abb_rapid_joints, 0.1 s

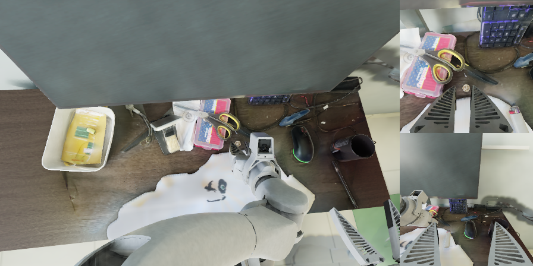R joints -144 4 8 -167 4 -25 7, 357 -253 231, 93 1 -36, 2 -100 1, 119. L joints -24 4 133 -97 -149 -21 52, 565 -62 37, 57 -5 -82, -9 -100 0, 33. Camera 398 158 772, 28 -14 -95, -11 -99 11
T_ROB_R: MoveAbsJ [-143.7,3.5,8.2,-167.4,4.0,-24.9,6.6], vmax, fine, tool0;
T_ROB_R: g_MoveTo 118.9;
T_ROB_L: MoveAbsJ [-23.9,4.1,133.1,-97.2,-149.4,-21.0,51.7], vmax, fine, tool0;
T_ROB_L: g_MoveTo 32.9;

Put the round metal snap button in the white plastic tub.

T_ROB_R: g_MoveTo 118.8;
T_ROB_L: MoveAbsJ [-24.4,1.8,134.8,-95.2,-151.2,-21.7,49.5], vmax, fine, tool0;
T_ROB_L: g_MoveTo 34.0;
